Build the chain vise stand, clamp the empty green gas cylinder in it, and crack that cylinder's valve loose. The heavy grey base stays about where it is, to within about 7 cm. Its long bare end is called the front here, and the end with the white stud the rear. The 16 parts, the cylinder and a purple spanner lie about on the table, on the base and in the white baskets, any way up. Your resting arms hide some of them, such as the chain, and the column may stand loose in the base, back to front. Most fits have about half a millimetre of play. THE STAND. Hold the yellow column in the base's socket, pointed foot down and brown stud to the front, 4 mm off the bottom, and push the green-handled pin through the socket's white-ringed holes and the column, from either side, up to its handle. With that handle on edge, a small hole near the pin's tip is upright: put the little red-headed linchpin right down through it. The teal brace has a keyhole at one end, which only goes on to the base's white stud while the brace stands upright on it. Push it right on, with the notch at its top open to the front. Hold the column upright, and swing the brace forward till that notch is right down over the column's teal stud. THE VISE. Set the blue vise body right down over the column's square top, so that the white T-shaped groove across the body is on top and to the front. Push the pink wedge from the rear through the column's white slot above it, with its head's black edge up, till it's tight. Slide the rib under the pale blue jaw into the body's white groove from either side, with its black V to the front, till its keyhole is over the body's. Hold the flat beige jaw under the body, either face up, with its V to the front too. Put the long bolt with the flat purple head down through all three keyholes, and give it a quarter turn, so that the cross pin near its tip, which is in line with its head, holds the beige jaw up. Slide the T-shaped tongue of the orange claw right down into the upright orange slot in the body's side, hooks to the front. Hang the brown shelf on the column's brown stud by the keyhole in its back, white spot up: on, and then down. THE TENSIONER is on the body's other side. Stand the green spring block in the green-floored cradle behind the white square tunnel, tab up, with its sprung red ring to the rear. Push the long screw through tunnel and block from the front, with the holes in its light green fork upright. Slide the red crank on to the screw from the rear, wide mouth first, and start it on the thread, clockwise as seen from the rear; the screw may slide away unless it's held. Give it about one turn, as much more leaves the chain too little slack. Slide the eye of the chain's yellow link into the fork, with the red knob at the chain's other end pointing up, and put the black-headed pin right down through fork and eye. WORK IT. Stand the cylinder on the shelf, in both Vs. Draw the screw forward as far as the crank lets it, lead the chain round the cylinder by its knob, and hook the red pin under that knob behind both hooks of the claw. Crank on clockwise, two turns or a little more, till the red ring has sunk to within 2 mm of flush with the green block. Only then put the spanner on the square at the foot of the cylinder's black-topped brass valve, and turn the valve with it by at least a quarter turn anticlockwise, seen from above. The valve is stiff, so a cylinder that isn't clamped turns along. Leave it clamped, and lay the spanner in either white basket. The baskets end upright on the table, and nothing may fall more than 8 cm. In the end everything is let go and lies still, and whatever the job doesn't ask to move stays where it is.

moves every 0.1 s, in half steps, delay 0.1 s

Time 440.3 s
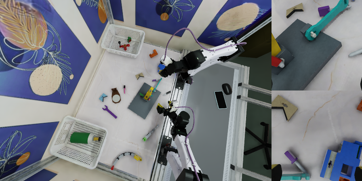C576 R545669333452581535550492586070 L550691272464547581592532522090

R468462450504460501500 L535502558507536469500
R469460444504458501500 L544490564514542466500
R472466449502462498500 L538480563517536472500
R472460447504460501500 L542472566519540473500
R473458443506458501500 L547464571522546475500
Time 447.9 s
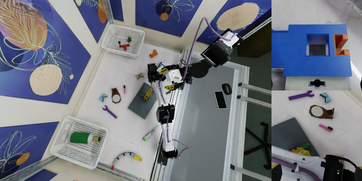C576 R533628294425564486462476589070 L554704342558562553567501426090

L498504500
L498504500
L498504500
L498504500
L498504500
L498504500
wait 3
L500502500500500502460
L500504498500500502460
L498502502502500502460
L491500507503498505460
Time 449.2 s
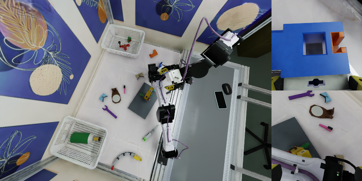C576 R534628294425565486462476589070 L556704341559562551566499425065

L491500507503498505460
L491500505503498505460
L493500505
L493500505
L493500505
L493500505
L493500505
L493498505
L493500505
L493498505
L493480503
L493460503
L476444496
L461428490506498503490
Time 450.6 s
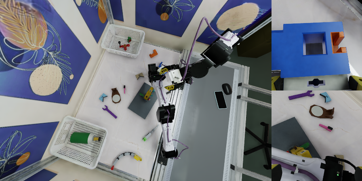C576 R534628294425565486462476589070 L556704341559563551566499425065

L442412482506496501490
L423400473508496501490
L405384464508494501490
L412386469510492502490
L419386477512492502490
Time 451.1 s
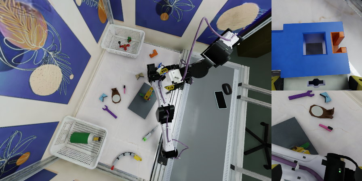C576 R534628294425565486462476589070 L554704339559565548565497424065

L407374475516490503490
L410374479518490503490
L414376482517490505490
L421380489519490505490
L399362475517486505490
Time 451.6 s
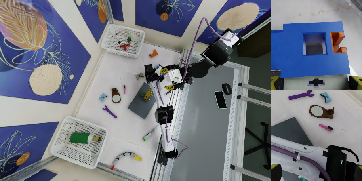C576 R534628294425565486462476589070 L551703336560565547565494424065

L399362475517486505490
L401364476517486505490
L401364476517484505490
L401366476517484505490
L401366476515484505490
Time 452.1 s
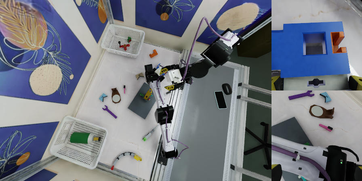C576 R534628294425565486462476589070 L551702336560565547565496424065

L401370476515484505490
L400372478513484504490
L400372478513484504490
L402372478513484504490
L401374476513484504490
L400374478513484504490
L402374478514484502490
L403374476514484502490
L500500500500500500490
hold
L492494499
L490488500
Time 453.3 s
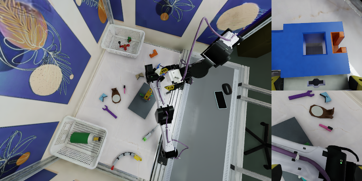C576 R534628294425565486462476589070 L551703336559565547565496424065

L490482500
L490482500
L491472503
L493464505505498497490
L493452505507498493490
L495440505510498491490
L495426505512498488490
L495410505517498484490
L495396505520498479490
L495380505524500478490
L493366503526500478490
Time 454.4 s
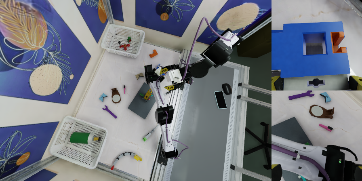C576 R534628294425565486462476589070 L551703336561563548566494425065

L492352501530500477490
L492352501530500481490
L492356501527500482490
L486346500527500482490
L486352500527500484490
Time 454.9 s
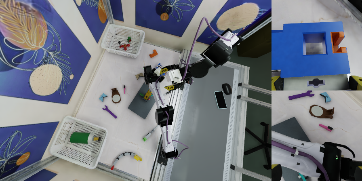C576 R534628294425565486462476589070 L551701336563558551567492426065

L486354498527502486490
L488356500527502486490
L480344497529500484490
L480346497529500484490
L482346497529500486490
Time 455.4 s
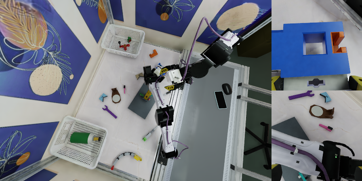C576 R534628294425565486462476589070 L551700336564556552567492426065

L482352497526502488490
L482358499526502490490
L468348495528498488490
L469348493526498488490
L470354495526498490490
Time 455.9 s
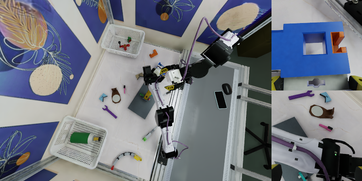C576 R534628294425565486462476589070 L550696336565554553567491426065

L461358492526496490490
L469376479520496489490
L486388471514500488490
L486392461512500490490
L482392459512498490490
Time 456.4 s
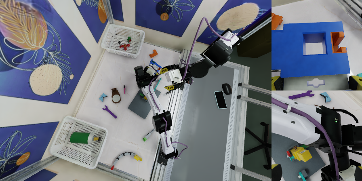C576 R534628294425565486462476589070 L533684335557549565576499435065

L486400459510498489490
L478400458510498491490
L477404456509496493490
L495414459507500493490
L494416450507498493490
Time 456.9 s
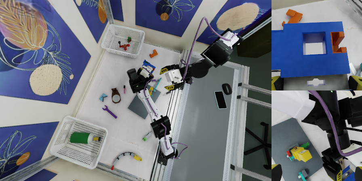C576 R534628294425565486462476589070 L519678329550548572582500443065

L489418445507498493490
L503426454505500493490
L496424451507498493490
L495426444505498493490
L506430450505500493490
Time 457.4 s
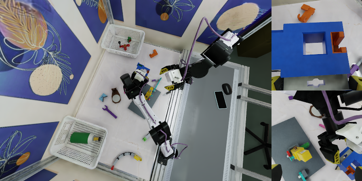C576 R534628294425565486462476589070 L509674321544549576587499450065

L501428443505498493490
L501434433503496492490
L508438437503498492490
L505442432503496492490
L506446426503494492490
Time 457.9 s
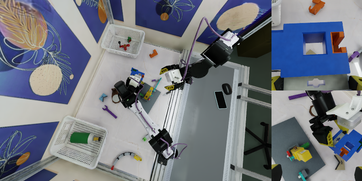C576 R534628294425565486462476589070 L500671310536550579591498459065

L507452420502494490490
L505454418501492492490
L507456420501490492490
L512464417501490492490
L523462445503496492490
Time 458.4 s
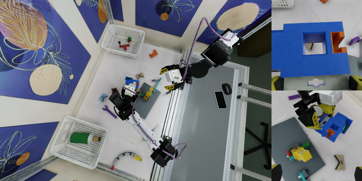C576 R534628294425565486462476589070 L492671293527552581596493472065

L523466447503494492490
L522474443503492492490
L520482426500488490490
L519474446501490492490
L516474450503488494490
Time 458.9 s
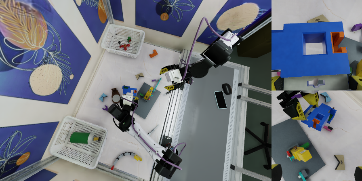C576 R534628294425565486462476589070 L489674279519556581598489484065

L521482447501488494490
L521492433499484492490
L518484450501488494490
L518488452503488496490
L520492453502488498490
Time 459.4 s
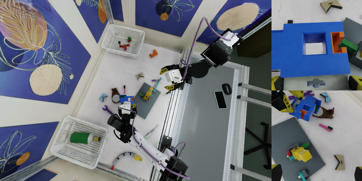C576 R534628294425565486462476589070 L486678265508560580599488499065

L520502438501482496490
L517492456503488496490
L515494458504488501490
L517498456504488503490
L520510442502482502490
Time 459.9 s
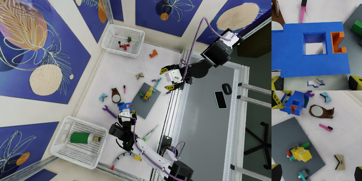C576 R534628294425565486462476589070 L484684253497563578599488513065

L519500460504488501490
L518500464506488503490
L519504460505488505490
L521514445503484505490
L518502464503490505490
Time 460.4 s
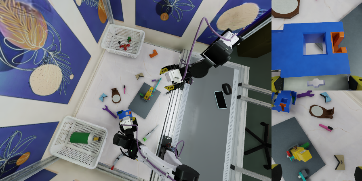C576 R534628294425565486462476589070 L484691239485566574596491527065

L519502471505490507490
L520504475507492509490
L526508468505492507490
L521506473505492507490
L516494490507498507490
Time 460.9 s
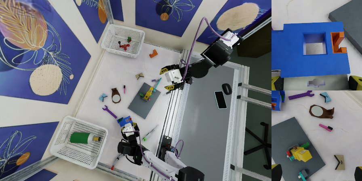C576 R534628294425565486462476589070 L485697228474567569592494540065

L516494501507502507490
L515494505507504507490
L517498507507504505490
L519498507507504505490
L517496509507506505490
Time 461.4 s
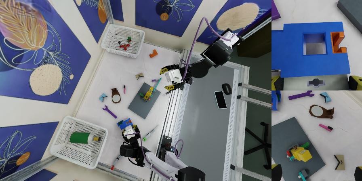C576 R534628294425565486462476589070 L486701224470567567590496544065

L515494509507506505490
L515494509507506505490
L516496511506506503490
L518494515506508503490
L517490517506510501490
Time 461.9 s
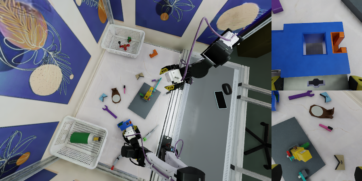C576 R534628294425565486462476589070 L486703222467567566589498546065

L517488519508510501490
L517488519506510501490
L517488519506510501490
L519488517506510499490
L519490517506510499490
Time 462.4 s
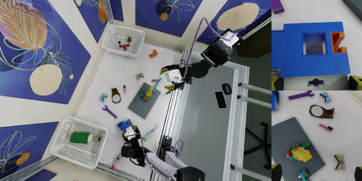C576 R534628294425565486462476589070 L486703222466567566589499546065

L518490515506508499490
L516492515506508499490
L514494512505506497490
L511498508505504497490
L508500503
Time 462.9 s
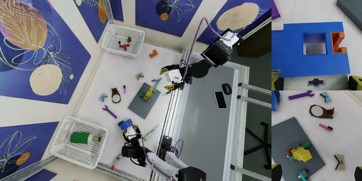C576 R534628294425565486462476589070 L487701224467565569590499544065

L506502501
L504502499
hold
hold
hold
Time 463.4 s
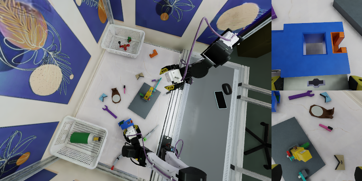C576 R534628294425565486462476589070 L488701224468564570590498543065

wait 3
L498506500
L498512500
L498518500
L494520501
L489522502
L488520502
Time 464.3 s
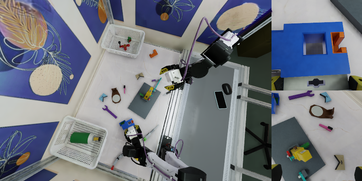C576 R534628294425565486462476589070 L490704224470565570590496543065

L488514502501500506490
L488508502
L489508502
L489508502
L489508502
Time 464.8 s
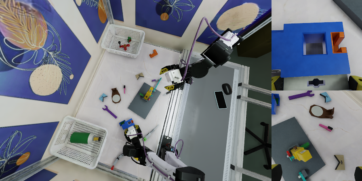C576 R534628294425565486462476589070 L489705224469564570590497543065

L492506501
L496504499
L498504498
L500504498
L500504498
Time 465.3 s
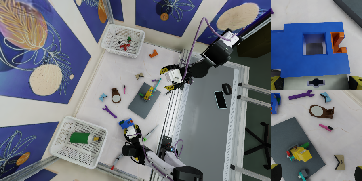C576 R534628294425565486462476589070 L488705224468563571591498542065

L500504498
L500504498
L500504498
L500500500500500500490
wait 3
L500500500500500500522
L500500500500500500522
L500500500500500500520
hold
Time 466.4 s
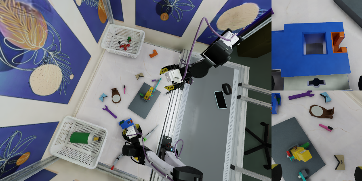C576 R534628294425565486462476589070 L488705224468563571591498542086

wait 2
R505486505503496496500 L506490487
R513470508503490492500 L510480475
R520456513506482487500 L513464482498506500500
R526456514507476481500 L510448489496512499500
R527490523513470470500 L502438523494522497500
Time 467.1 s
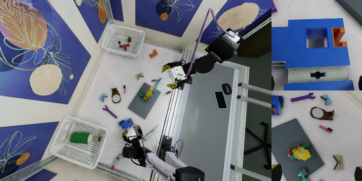C576 R535621295426565483459477588070 L488703222468564570591499542086

R530520525517462460500 L495434546492528497500
R526534514514468464500 L504456539493524495500
R526556512512468463460 L513468547489524490500
R528572517508472463460 L517478547486524486500
R522580526508474465475 L511470557486526488500
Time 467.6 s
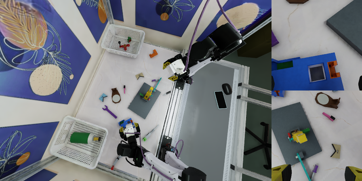C576 R537622302439577481447478582041 L485692231477565573596502529086

R530586527506476464495 L510464560483526493500
R539582523503474470500 L513466555481524493500
R547578524500476474500 L519470558479524493500
R540552515499480482500 L517482533481516493500
R533548507498480486500 L521484532481516493500
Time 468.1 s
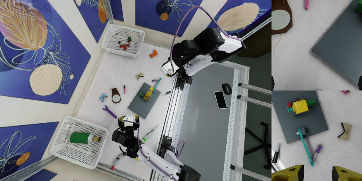C576 R541639311457589482438485577027 L485682247491568573599502510086

R528552505496478485500 L526482537479520494500
R527568508497480483500 L528472553478524496500
R517566505496480487500 L537466559480528499463
R508562499495478493500 L544470552478526498463
R501558496495478495500 L547474546478524496480
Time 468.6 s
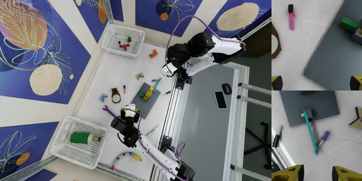C576 R546652315470594482431491572027 L489675260502572569600503494059

R495562495492480497500 L552476543476524498500
R491568492492480499500 L554476541476526498500
R489574492492480499500 L556476540476526500500
R489576492492480501500 L561478534476526500500
R487576492491480503500 L564480529476524500500
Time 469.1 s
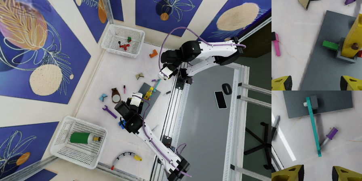C576 R547668316478596481425496566027 L499667275514576563597504475049

R487580492491480503500 L567480525476524500500
R487552490491484505500 L547490508478516500500
R488548488491484507500 L544494501480516501500
R490546488489486506500 L543498497479514503500
R498554489489486502500 L544494501479516503500
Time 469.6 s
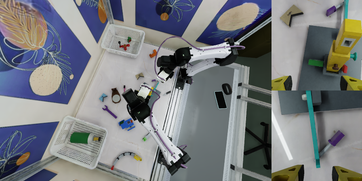C576 R546682317480596479420497560027 L509662283521580557592503461049

R500546490490488500500 L542494503481516503500
R496530489489488502500 L531498495483512503500
R498526488490490500500 L523502485483508503500
R502526488490492498500 L519504483483506503500
R506526489490492496500 L518502487485506504500
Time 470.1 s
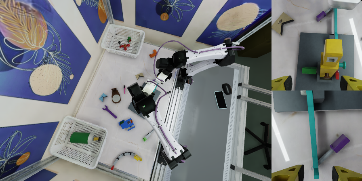C576 R546689317480595478417496556027 L516660287524582552588503454049

R506526489490492496500 L518502489488508502500
R506524489490494496500 L516504488488506502500
R508524489490494496500 L516502488488506502500
R508524489491494494500 L516502488487506504500
R508518489491494494500 L512504488487506504500
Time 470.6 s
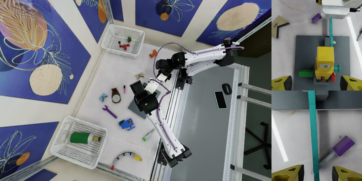C576 R546693317480595477416496555027 L519658288526583550587503450049

R506512489491494494500 L507506485488504502500
R506510489491496494500 L501508482488502502500
R508510489491496494500 L499508482489502502500
R510510489491496494500 L499506482489502502500
R510510489491496492500 L499506482489502502500
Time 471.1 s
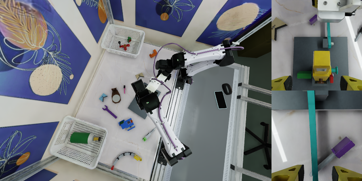C576 R546694317480595477416495554027 L521658289526583549586503449049

R510508489493496493500 L499506484491500503500
R508506491495498495500 L500506488494500501500
R505502495 L499504492
R504500499 L501502496
hold
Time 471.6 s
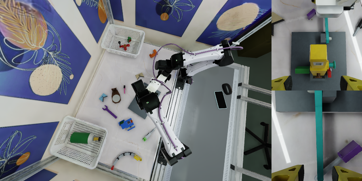C576 R547695316482595473415499553027 L521659287526585545586502448049

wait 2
L505512507
L508526511
L514538516
L513538522
L510526528506498503500
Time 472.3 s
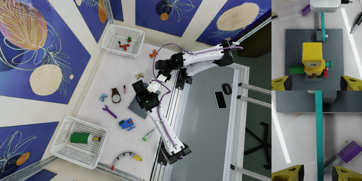C576 R547695316482595473415499553027 L522664286528587542585499447049

L504518527506496501500
L502516525506496501500
L502518523506496501500
L503522521504494501500
L505522521504494501500
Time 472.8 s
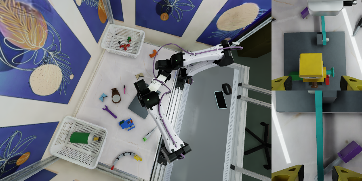C576 R547695316482595473415499553027 L524667289527586542584500446049

L503518521504496501500
L501514518504496501500
L499510516504496499500
L500510514
L500510512
